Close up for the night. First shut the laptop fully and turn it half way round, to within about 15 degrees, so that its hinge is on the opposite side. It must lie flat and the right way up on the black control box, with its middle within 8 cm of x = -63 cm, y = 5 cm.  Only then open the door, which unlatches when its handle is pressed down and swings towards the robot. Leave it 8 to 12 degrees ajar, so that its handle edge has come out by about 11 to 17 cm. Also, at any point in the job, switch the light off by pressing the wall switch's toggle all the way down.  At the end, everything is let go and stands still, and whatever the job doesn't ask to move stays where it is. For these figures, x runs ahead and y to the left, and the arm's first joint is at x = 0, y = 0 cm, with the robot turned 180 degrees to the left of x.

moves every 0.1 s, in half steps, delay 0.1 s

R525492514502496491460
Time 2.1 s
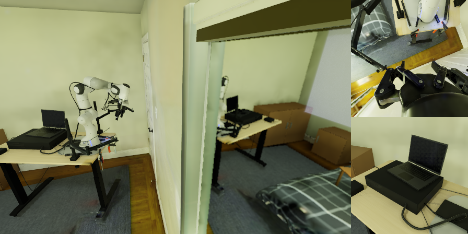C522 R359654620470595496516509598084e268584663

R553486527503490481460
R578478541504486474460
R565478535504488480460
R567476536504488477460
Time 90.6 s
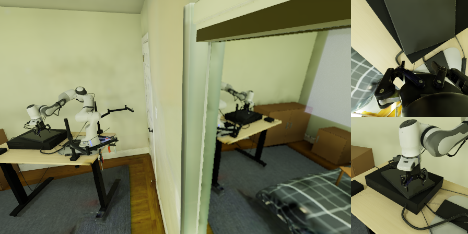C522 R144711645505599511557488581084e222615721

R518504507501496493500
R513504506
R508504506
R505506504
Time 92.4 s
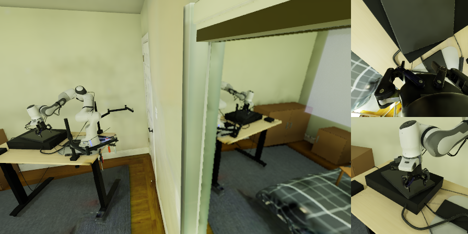C522 R147712648510599512559485579084e224612719

R482504598519580487500e502460457
R476490621527598486500e504448443
R473472640534612487500e506438429
R471450654540626490500e509432416
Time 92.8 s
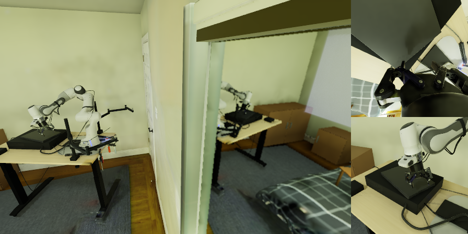C522 R145715661521597510583476550084e225609716

R469424663545636491500e511428404
R469394663546642495500e514426397
R466364657547644501500e518428389
R468336646546644508500e524432386
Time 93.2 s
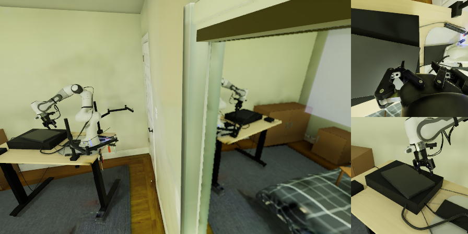C522 R139706690532595505591471470084e228599705

R471312630542642512500e529436386
R478294612535638517500e534444389
R486284591529630522500e537452395
R496284570522620524500e539460405
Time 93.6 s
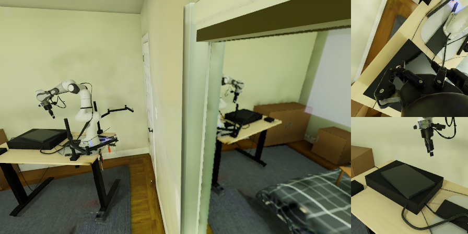C522 R132682709523597500555487418084e232592693

R505294549516606524500e537468416
R512312529510592522500e534476429
R518340513504576520500e528484442
R520378498500558513500e521490460
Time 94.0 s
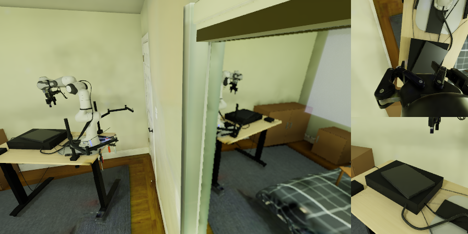C522 R130646721502600502501502400084e239586679

R519426490496540505500e513494479
R519470484494524498500e503500497
R516500482491514492500
R514514480491508489500
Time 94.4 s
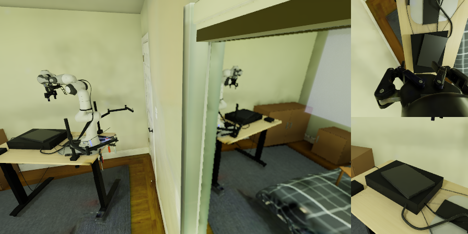C522 R130635722495600504486503401084e242585674

R514516480491504489500
R514516480492504488500
R514516480492502488500
R509514484492502491500
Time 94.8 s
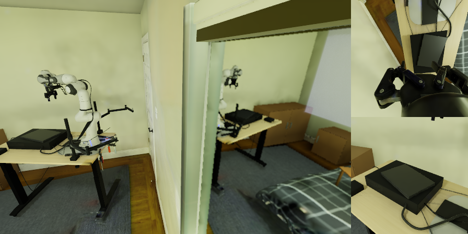C522 R132636721498600502484502401084e242585674

R504510493495502493500
hold
hold
R499496504
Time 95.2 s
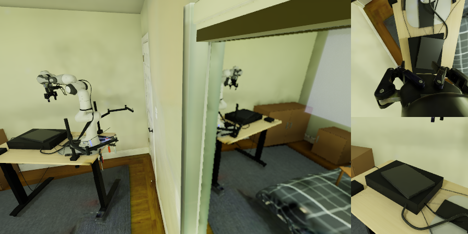C522 R132637720500600499483499401084e241585675

R499496504
R500498503
hold
hold
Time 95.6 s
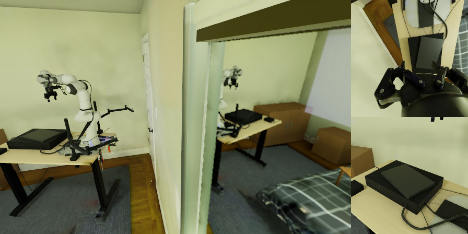C522 R132637720500600499483499401084e241586676

hold
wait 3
R508502515502502501500e504498495
R529502556506510500500e510498495
R563504620511522499500e518496494
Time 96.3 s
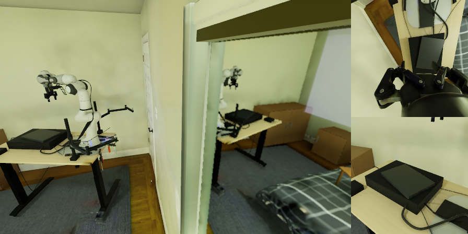C522 R133637722501600500482501402084e241586676

R613504688517538499500e529492491
R673502744524552499500e541490483
R641502683520538501500e536490476
R690498696523544501500e543490465
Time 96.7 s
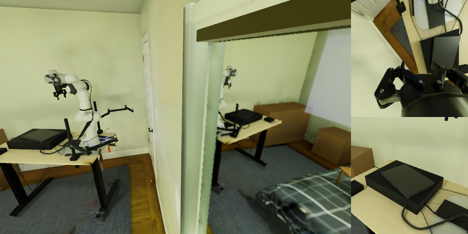C522 R149637749504600507463508407084e243585678

R761492709528554498500e550488453
R717492659524542499500e543490453
R790488663525552498500e548490444
R701492595520534498500e533492449
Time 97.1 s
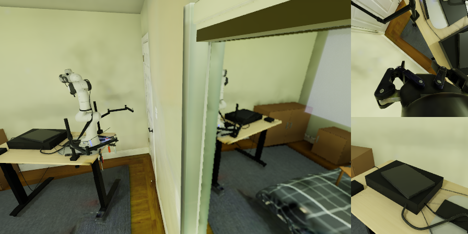C522 R187635783510598516438518424084e250584676

R793488600522546495500e540492437
R712492560518532497500e530494447
R817490557521548497500e537496432
R731494528517532499500e527498441
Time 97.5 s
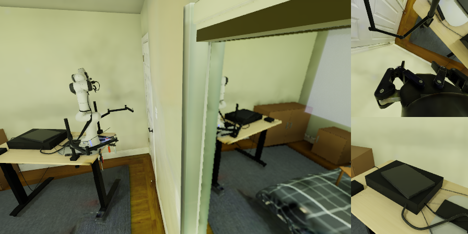C522 R227633797517596520422526443084e255583672

R828494504521548497500e534500426
R733498488515532497500e522500437
R819504449518546497500e526504420
R722506452514532499500e516504435
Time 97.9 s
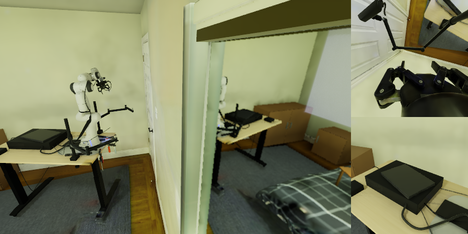C522 R272631798525595521411531466084e259583666

R799514405517544499500e518508418
R704514421514530499500e510506433
R767524365516542500500e509512416
R679522395513526500500e503510432
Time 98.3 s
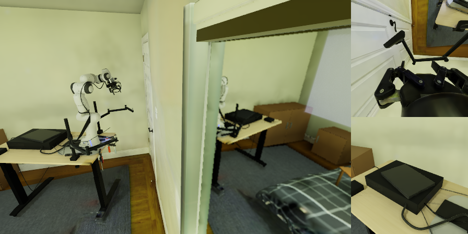C522 R313632786531593519406533490084e262584658

R726536340516538503500e499516415
R743552289519544503500e494522403
R682544329514532502500e492518417
R667556301517534504500e484524410
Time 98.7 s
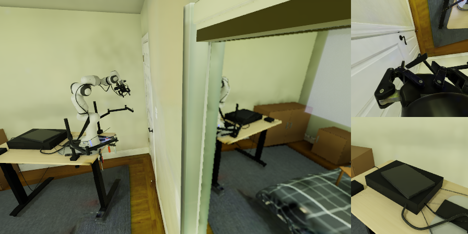C522 R346636763533593515406532512084e264585650

R638564295517534504500e479528411
R629576281517534504500e473530411
R603578296517530504500e470532414
R564566339517522501500e470528427
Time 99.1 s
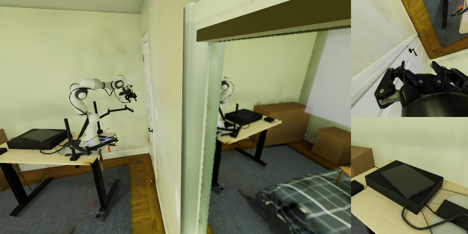C522 R372646730533594512410528534084e263588640

R529546401516512500500e473524445
R505526457513502498500e480516465
R497512492508496497500
R496506505507494495500
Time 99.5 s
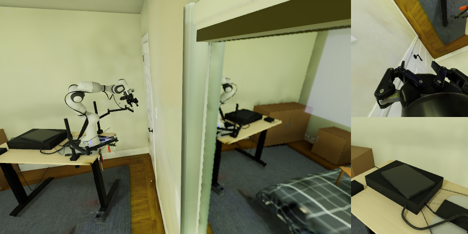C522 R378652712532594513413524544084e260591633

R498504506504494495500
R498504506504494495500
R497502503504494495500
R496502502504496495500
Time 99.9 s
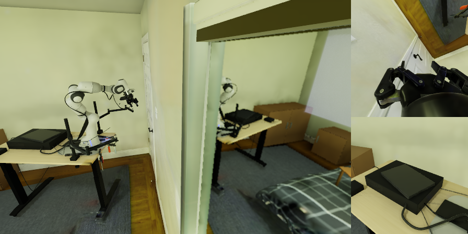C522 R378653713533593514413524543084e260591633

R497500497
R497500497
hold
hold
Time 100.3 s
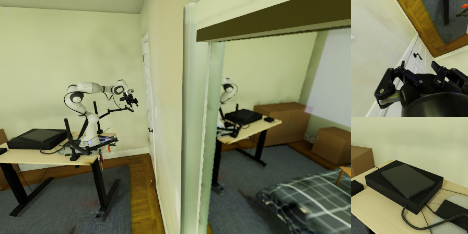C522 R378653713534593516413525542084e259591632

hold
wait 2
R507498498e502496507
R517494496492502494500e500492518
R535486493485504484500e497484537
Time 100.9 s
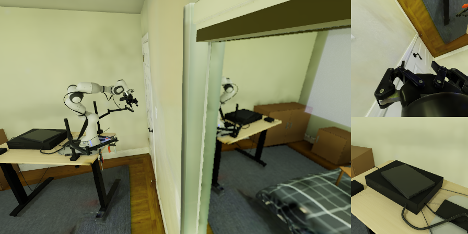C522 R378653712535592516413526542084e258591632

R555480491475508476500e498474561
R575476495468510467500e501466588
R592476503459512462500e511460614
R606480517454508458500e524458636
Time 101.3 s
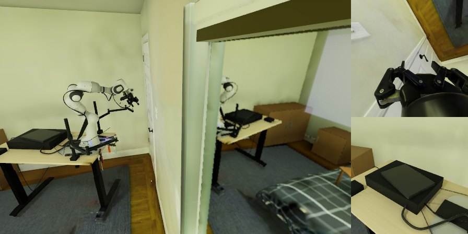C522 R385649711550587503419545538084e257588640

R618492535450504457500e541462653
R626514555450498457500e563470664
R630544576450490463500e584482666
R628582593453482468500e607498662
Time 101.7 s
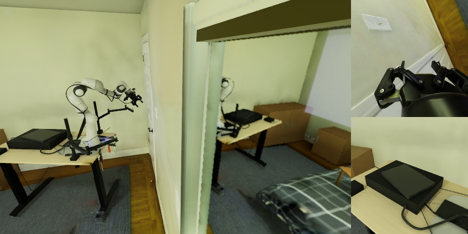C522 R399649716569571484432570519084e262584658

R622624609460472476500e628514651
R609664619468466486500e646532634
R591700625479460497500e659550612
R568724624488458508500e670566587
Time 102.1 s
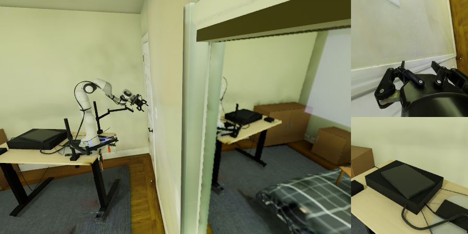C522 R412672732578561485438577490084e278586676

R542738623500456516500e674578558
R517738619512458523500e674590530
R494726615524460528500e666598505
R476700611531466532500e656604483
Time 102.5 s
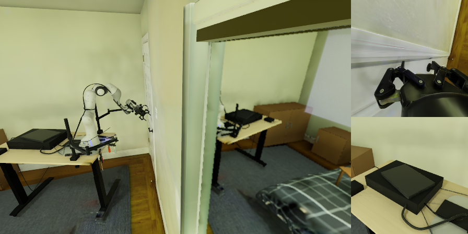C522 R410710748572570503434569471084e299596683

R466668608537470531500e642606466
R461632604542474531500e627606453
R464598595545480528500e609604446
R471568583545486525500e593598443
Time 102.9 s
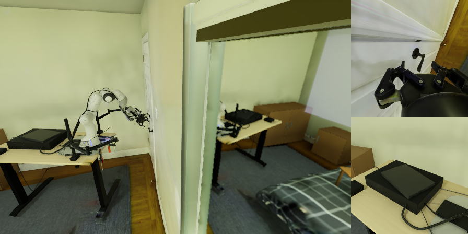C522 R401732760558578524428563469084e316608679

R480544573542490522500e576590444
R489524562537494518500e561578450
R500512550530498515500e547566461
R509504536523500509500e533550473
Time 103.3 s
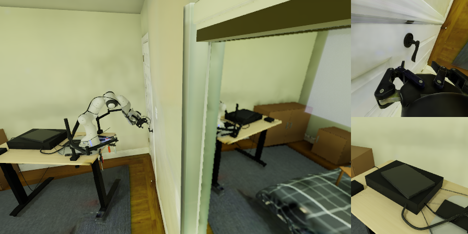C522 R393740769545578544423559474084e326618671

R515502526515502505500e522534487
R518500518509504502500
R518500516507506501500
R520498514504506501500
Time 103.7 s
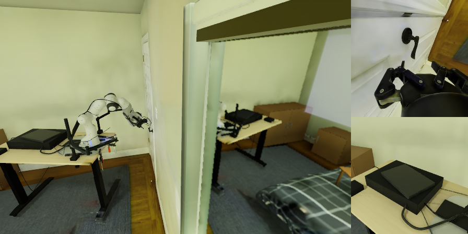C522 R393740771542577548422558476084e329622668

R519498511504506501500
R518502507
R510504506
R505504507
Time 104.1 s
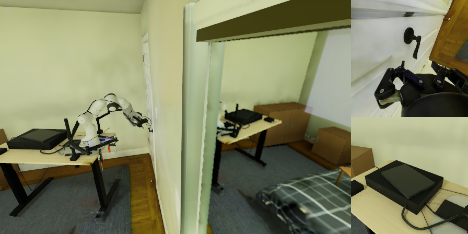C522 R395739772543576549422559478084e329623668

R500504506
hold
hold
R501500496
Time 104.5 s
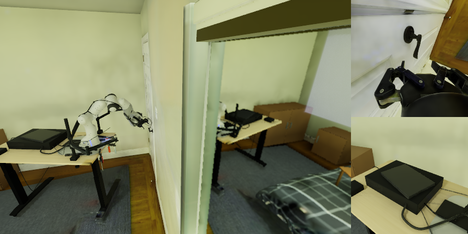C522 R395740773543576549422558479084e330624668

R502500494
R502500494
R501498496
R500496497
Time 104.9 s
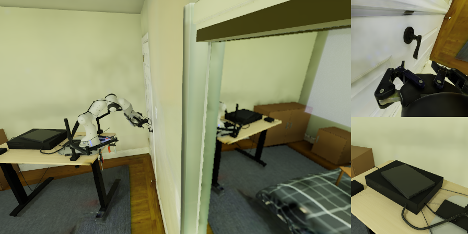C522 R396740772543576549421558479084e330624668

R498496499
R498496499
R498496499
R498496496
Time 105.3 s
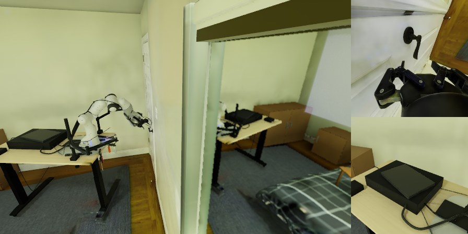C522 R396740773543576549421558479084e330624669

R498496496
R497498497
R497500497
R496502499
R496502499
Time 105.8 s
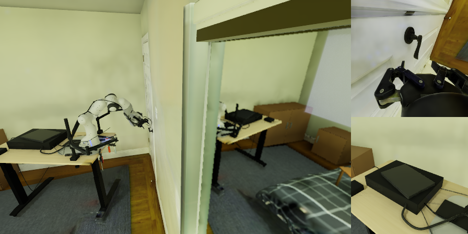C522 R396740773543576549422558479084e330624669

R497502497
R506518508498500499460
R518532518498500499460
R529546530500500500460
R540558542501500498465
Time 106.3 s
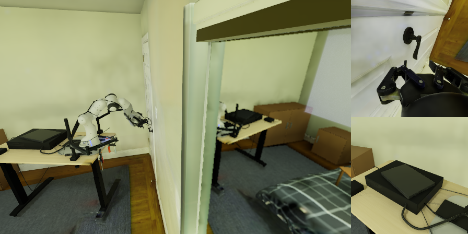C522 R396741773543576548422558479067e330624670

R545564546503500500474
R543564545503500500483
R543560539503500500492
R535546530
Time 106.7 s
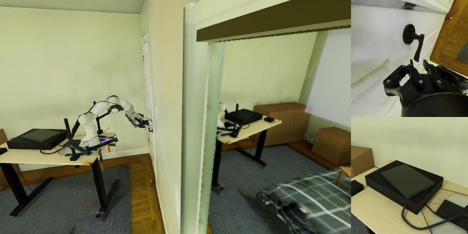C522 R400748778543576548422558478036e333631674

R530540526
R527536523
R526534522
R524534521
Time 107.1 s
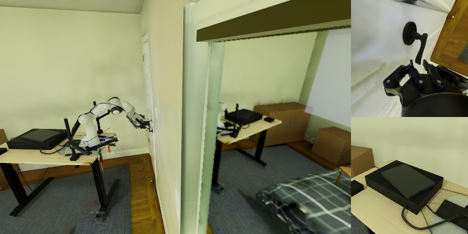C522 R402750780543576548422558478036e335635676

R522534521
R520536520
R521534518
R517530514
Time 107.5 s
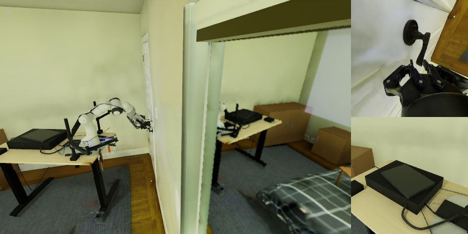C522 R404753782544576548422559478036e335638677

R514526512
R512524510
R511522509
R509520508
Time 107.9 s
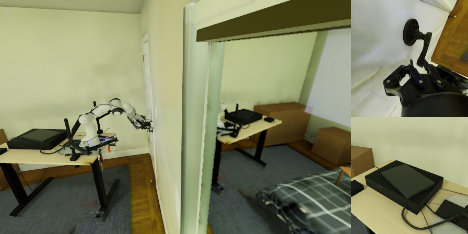C522 R405754782544576548422559478036e336640678

R508518506
R505514507
R503506505
R502500504
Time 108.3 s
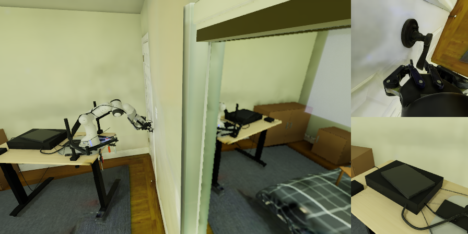C522 R406757783543576548422558479036e337642678

R499494504
R499492502
R497494500
R497496497
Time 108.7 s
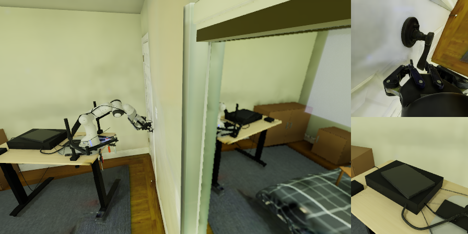C522 R406756783544576549422559479036e337643678

R498498496
R498498496
R498498496
R498498496
R498498496
R494514492490496497500
R488528490484492491500
R486544488475488489500
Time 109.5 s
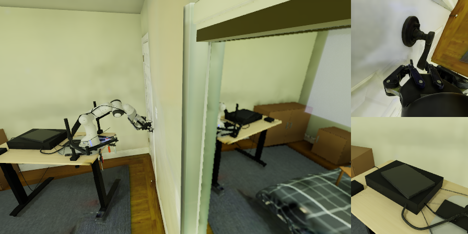C522 R406757783543576549423559476036e337643679

R488552487469486484500
R495556485463482482500
R500558482460480479500
R499556476459478481500
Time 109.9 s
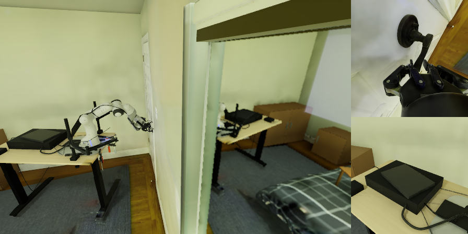C522 R405764782545579542431560461036e336644683

R499556470459478481500
R497552466460478482500
R497550463462478483500
R487542463469486487500
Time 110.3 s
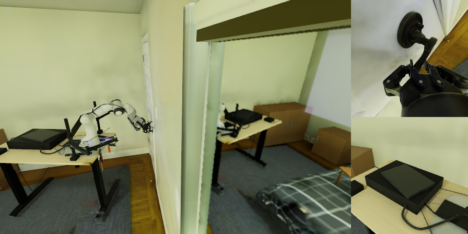C522 R406769780547581535441559445036e335644688

R477536465475494492500
R468528467483500496500
R461522469487506497500
R451508474497514500500
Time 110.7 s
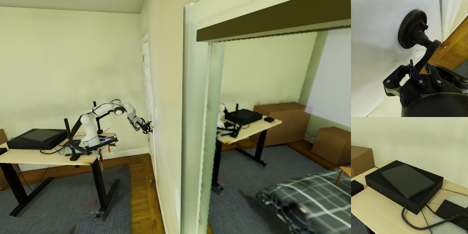C522 R404771779548582532446556437036e334643690

R446498480507522504500
R443486483515528505500
R442478485518532507500
R443472483522534508500
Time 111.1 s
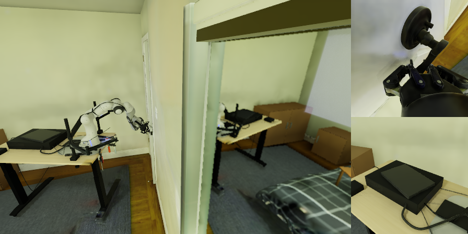C522 R396770780548582533438558447036e334639689

R443466483525534508500
R445460485526534509500
R445456485528534508500
R449454486528534508500
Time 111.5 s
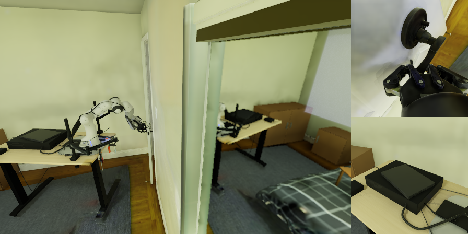C522 R389766780547580536428559463036e333636685

R454454487526532506500
R462458486520526504500
R472462487517522501500
R480466486514518499500
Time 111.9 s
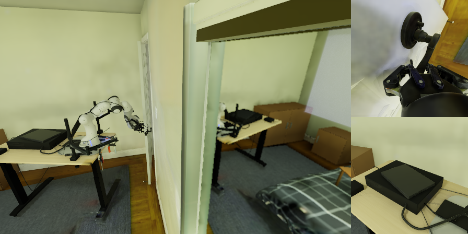C522 R381761780546579540420557482036e333632678

R483470486513516498500
R493476486507514495500
R500480487505510494500
R505482491502508491500
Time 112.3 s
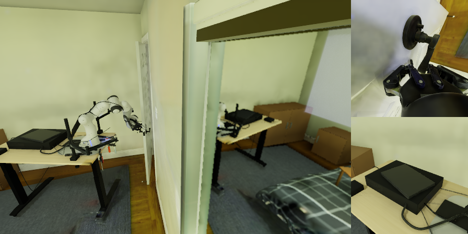C522 R378759780546578542418555488036e333631676

R509482492502506491500
R511484493502506491500
R511484493502506491500
R508486494501504493500
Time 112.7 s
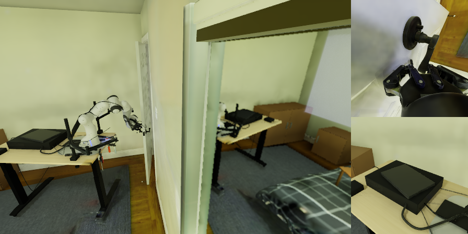C522 R378759779548577542418556490036e333630675

R507488495
R503494497
hold
hold
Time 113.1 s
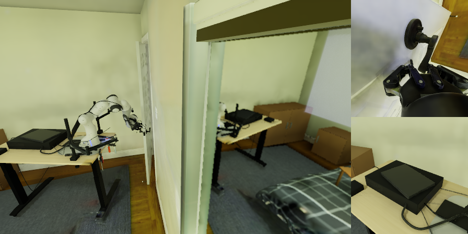C522 R379757778551576541420559491036e332628675

hold
hold
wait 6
R491492498502502501524
R481482494502504501524
